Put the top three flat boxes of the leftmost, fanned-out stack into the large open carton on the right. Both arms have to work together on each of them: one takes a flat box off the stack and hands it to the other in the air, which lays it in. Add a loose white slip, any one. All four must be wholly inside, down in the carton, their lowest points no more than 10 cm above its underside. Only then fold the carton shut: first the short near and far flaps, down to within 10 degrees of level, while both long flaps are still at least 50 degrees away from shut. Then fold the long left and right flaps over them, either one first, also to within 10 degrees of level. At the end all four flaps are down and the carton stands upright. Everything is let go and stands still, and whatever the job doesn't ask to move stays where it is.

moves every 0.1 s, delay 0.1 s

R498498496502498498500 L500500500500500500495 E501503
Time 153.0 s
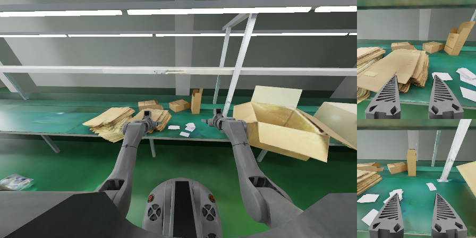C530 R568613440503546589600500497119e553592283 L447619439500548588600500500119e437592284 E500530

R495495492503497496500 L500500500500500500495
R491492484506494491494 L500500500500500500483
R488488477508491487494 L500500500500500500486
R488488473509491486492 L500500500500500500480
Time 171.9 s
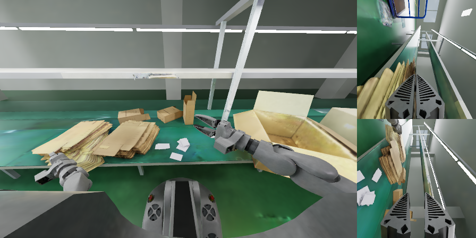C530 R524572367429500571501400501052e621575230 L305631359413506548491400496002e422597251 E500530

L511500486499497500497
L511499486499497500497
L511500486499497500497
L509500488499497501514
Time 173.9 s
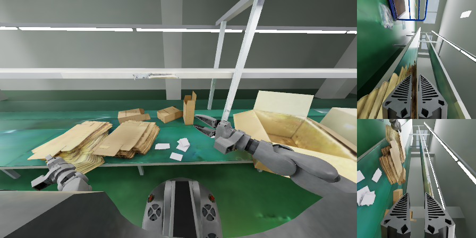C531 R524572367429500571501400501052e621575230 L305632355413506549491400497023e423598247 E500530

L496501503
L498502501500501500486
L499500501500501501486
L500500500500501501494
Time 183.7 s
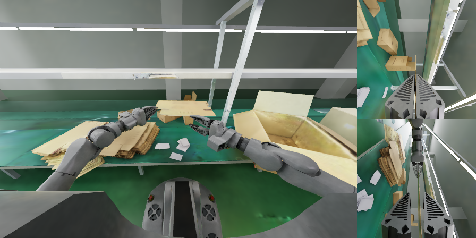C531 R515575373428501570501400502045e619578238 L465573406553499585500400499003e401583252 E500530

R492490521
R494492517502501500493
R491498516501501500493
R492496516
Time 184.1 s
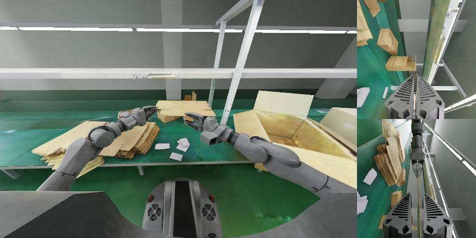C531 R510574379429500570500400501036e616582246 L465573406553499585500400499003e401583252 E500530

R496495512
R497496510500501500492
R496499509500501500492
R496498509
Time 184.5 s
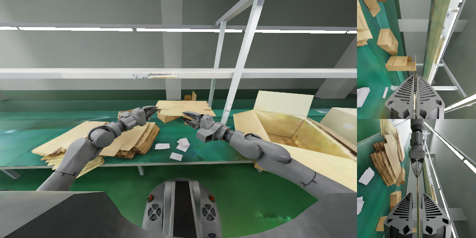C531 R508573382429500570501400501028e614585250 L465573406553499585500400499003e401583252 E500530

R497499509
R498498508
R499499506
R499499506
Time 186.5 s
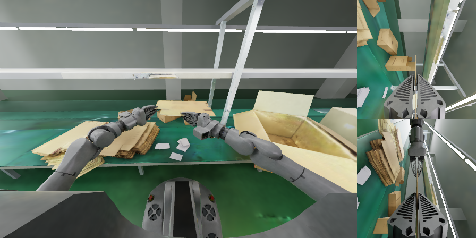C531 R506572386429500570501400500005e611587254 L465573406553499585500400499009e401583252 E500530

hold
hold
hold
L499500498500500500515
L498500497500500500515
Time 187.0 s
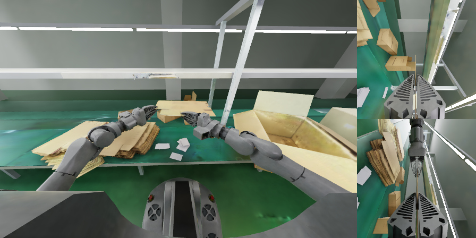C531 R506572386429500570501400500005e611587254 L465573406553499585500400499015e401583251 E500530

L491501485499501500510
L485501475
R508501499500502500495 L482507472499499501500
R516501497500505500495 L481508474
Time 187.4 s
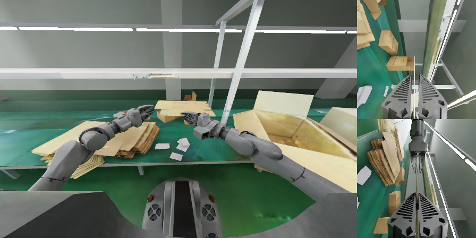C531 R507572385430500571501400500005e612586252 L459572399552499585500400499023e399581244 E500530

R525502494499507500495 L478511479497497501500
R531503491499509500495 L474512485496495502500
R532506490498509501495 L470514490495494502500
R532507489498509500495 L467515493495493502500
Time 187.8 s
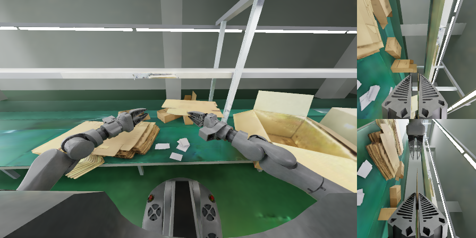C531 R519571383439499579501400500005e615584242 L448575392547504588503400502023e398579233 E500530

R533507490498509500495 L467514493495492503500
R533507490498510500495 L467514493495492503500
R533507490498510500495 L466515494496492503500
R534505489499509501495 L465515494496492503500
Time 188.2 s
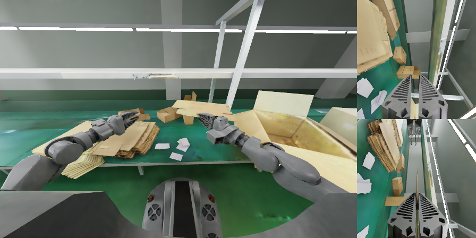C531 R533571380450501587501400501005e616580230 L434579390537510592507401508023e398578227 E500530

R535505490499509501495 L465514494495492503500
R534506490498510500495 L466514494495492503500
R535504490498510500495 L466514494496492503500
R535505490498510501495 L465514494496492503500
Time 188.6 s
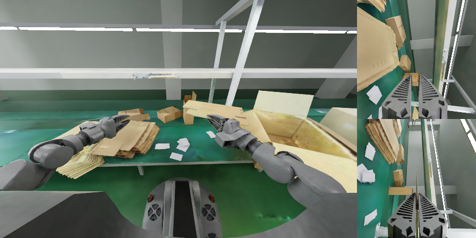C531 R547571376462501592502400502005e615577219 L420583387526517595510402515023e399576221 E500530

R535506490498510501495 L465514493495492503500
R536503491499510501495 L465513493495492503500
R536502491499510500495 L465513494496492503500
R537502491499511500495 L465513494496492503500
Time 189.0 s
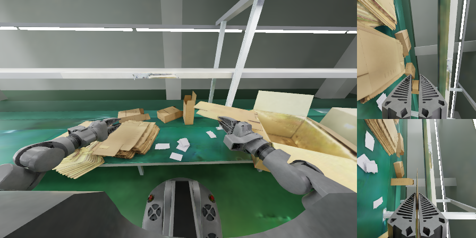C531 R561572372474502597503400503005e612575209 L407588385515523596512403521023e399575218 E500530

R537503492499511501495 L464514493495492503500
R537503494499511501495 L464514493495492503500
R537501496499511501495 L463513494496492503500
R537500497499511501495 L462514493496491503500
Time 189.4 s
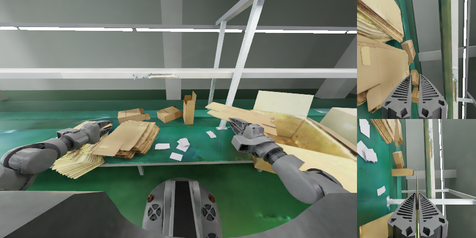C531 R575572370489503599505400504005e608574202 L393592382503528596514405528023e399574216 E500530

R537500498499512501495 L462514493495491503500
R537500499499512502495 L463513493495492503500
R536498501500512502495 L463513493496492503500
R536497503500512502495 L463514493496492503500
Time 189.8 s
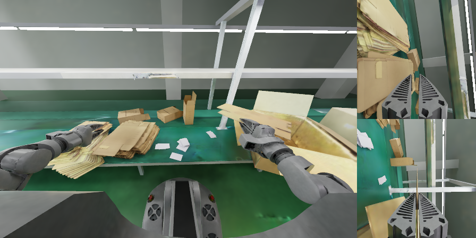C531 R590573369505505600507400504005e604576201 L379596380491534594515407534023e399574215 E500530

R536496505500513503495 L462514493496491503500
R535495506500513503495 L462512493496491503500
R536493508500514503495 L464512493496492503500
R536492509501514503495 L463512493495492503500
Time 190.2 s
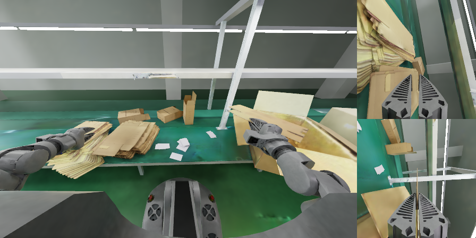C531 R604573371523508597512401505005e602582208 L365601377480538590515410541023e399574216 E500530

R536491512501514503495 L462511493495492503500
R536493513500514503495 L462510494496491503500
R536490514501514503495 L462510493497491503500
R536490514501514504495 L464511494496492503500
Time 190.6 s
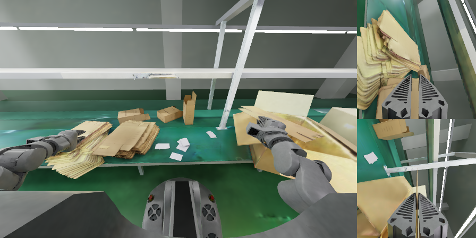C531 R618572375541510591517402504005e601590223 L351605374468542585513413548023e397573219 E500530

R536491513501515504495e483521548 L464512493496492503500
R536490513502515503495e474522547 L464511494496492503500
R534495514501514505495 L464512493496492502500
R534494513501514505495 L464511493496492503500
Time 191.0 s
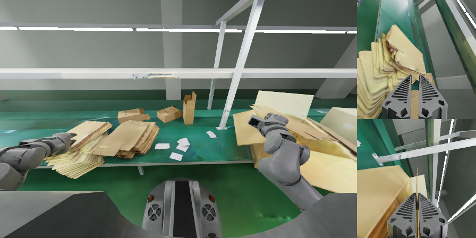C531 R632571380558514580522403500005e594597241 L337610372457545579511416554023e396573222 E500530

R534492513501514504495e467512550 L464511493496491503500
R534494514500514504495e458510550 L464510493496491503500
R530499515500513505495 L463509493496492503500
R531497515500514505495 L463510493496492503500
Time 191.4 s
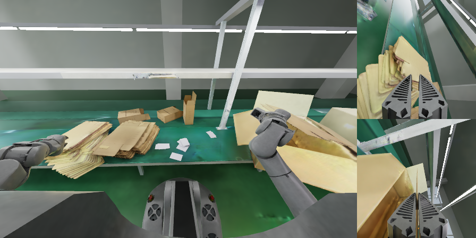C531 R646570384572517567527404496005e583599261 L323614369447547571509420560023e394573227 E500530

R531495513500514504495e465493552 L466509494497492503500
R527494511501512504495e463491545 L471507495497493502500
R515498512500507503495 L479505495498495501500
R513497510500506502495 L486502497499497501500
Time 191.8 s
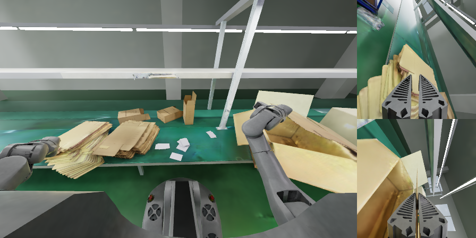C531 R658569388581521554531405491005e572597277 L312617367440548564506423563023e393572232 E500530

R513496507500506501495e479489525 L491503498
R511496506500505502495e477490523 L493502498499498501500
R505499508500503502495 L494502498
R505497506500503501495 L494501498
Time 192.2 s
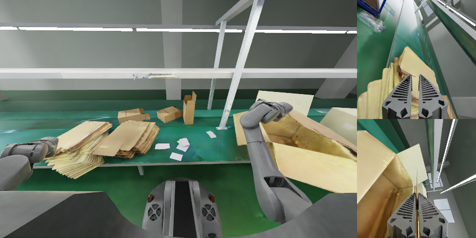C531 R663569390585523548532406489005e567593286 L310618367438548562506423564024e392572234 E500530

R506497504 L495501498
R505498503501503501495e489493511 L497501499
R505498503501503501495e486492512 L498500499
R502498506500502500495 L498500499
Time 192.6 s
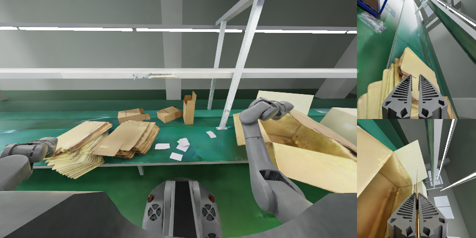C531 R666568390586524544533406488005e564591290 L309618366438548562505424564024e392572234 E500530

R503497505 L498500499
R502497503
R501498502
R500498501
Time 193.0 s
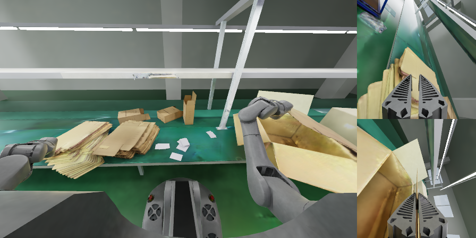C531 R667568391587524543532406487005e563589292 L309618366438548562505424564024e392572234 E500530

R500499501
R499499502e496497504
R499499502e496497504
R498498502
R500498501
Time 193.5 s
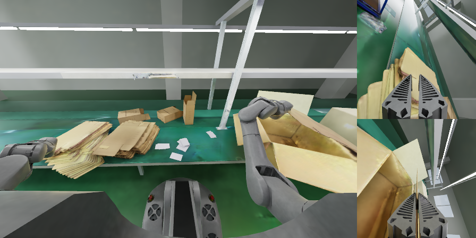C531 R667568391587524543532406487005e562589292 L309618366438548562505424564024e392572234 E500530

hold
hold
hold
hold
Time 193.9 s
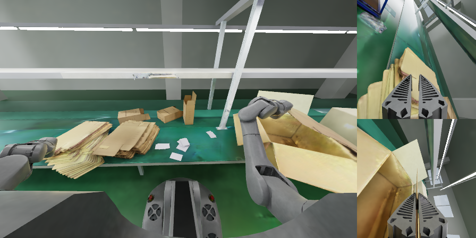C531 R666568391587524543532406487005e562589292 L309618366438548562505424564024e393573234 E500530

hold
R504504500500501503495 L499502498503498501500
R509508501501501505495 L498503495506496501500
R516514504504500510495 L499507490511493500500
R522520505505500513495 L498508487515491501500
R524520504505500513495 L498512485516490501500
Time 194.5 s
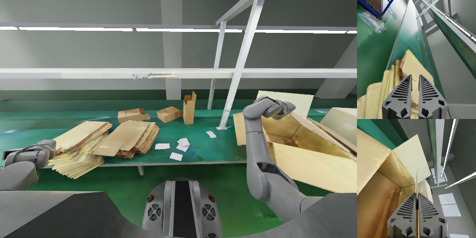C531 R673574392584533543544412483005e564587295 L307619362431537562502415553024e398579233 E500530

R523521504505500512495 L497512484516489501500
R521523501505500510495 L496513483517489500500
R519525499504500510495 L496512483517489500500
R517528497503500508495 L497515486517489499500
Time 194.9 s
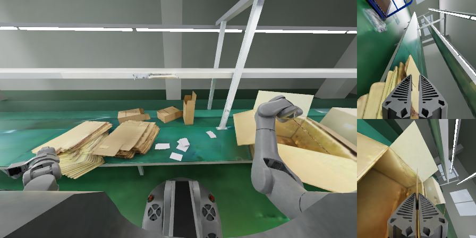C531 R682584392577544546558422477005e568585298 L304622356421520558498405530024e409589234 E500530

R516528496503499507495 L498517489517490499500
R514532495502499507495 L499519495517491498500
R515532494502500506495 L499520499517491496500
R513532494501500506495 L498515503512494497500
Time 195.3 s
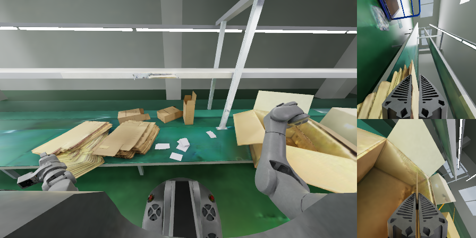C531 R689595390573549548565429474005e570585297 L303629353414508551493400505024e418595241 E500530

R512532495501499506495 L496510506508497498500
R509527497501499504495 L494505507504499499500
R506523497500500502495 L493502509
R502522498500500502506 L491500508
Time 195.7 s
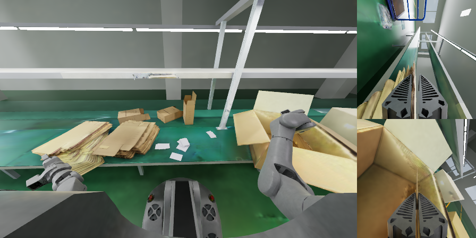C531 R694605388570552549569433473005e572586296 L300632355413507548492400499024e419596248 E500530

R500521499 L491499507
R500516499500499501514 L494499505
R501513499 L497499504
R501511499500500502505 L500498505
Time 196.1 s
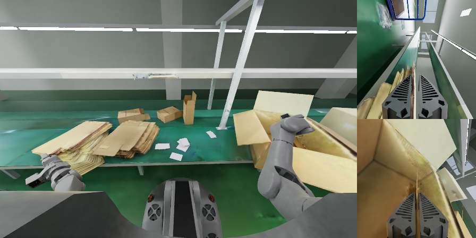C531 R695611388570552549569434473017e572586295 L298632356413506548492400499024e417595251 E500530

R499510500500500503500 L501497506
R495509502500501505504 L501496508
R490509504500502506505 L502496508
R488510504499503507509 L502496507
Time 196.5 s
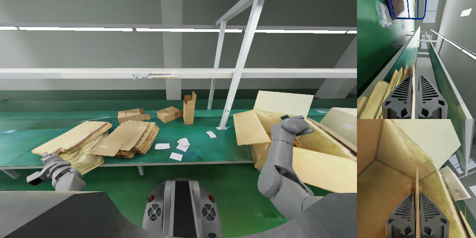C531 R694614388568556548572437472019e572585297 L298630359413506549492400498024e417595252 E500530

R484513506499502508507 L502496507
R483516506499503509509 L501497505500500500495
R482520506499503509507 L501498503500500500495
R482522507499503509508 L501500502500500500488
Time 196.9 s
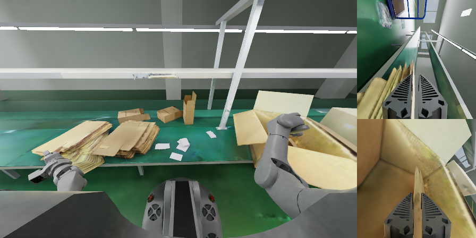C531 R688620390563564544578445470031e571581301 L298630360413507548491400498019e417595253 E500530

R483523506500502509506 L501500501500500500491
R486523505500502509507 L501501501500500500492
R487525505500502508505 L501501501500500500495
R488523505501502508505 L501501501500500500494
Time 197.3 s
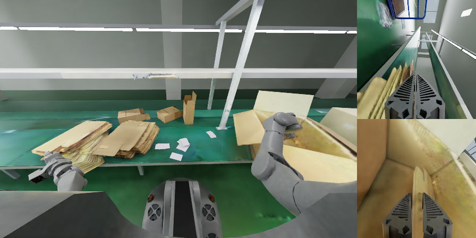C531 R683630392556571542583453468039e570578305 L298630360413507548491400498001e417595254 E500530

R489522504501501508500
R491519503501501506500e504499501 L502500499
R492517502501501505500 L503501497
R493513500500501504505 L505501491499498500500
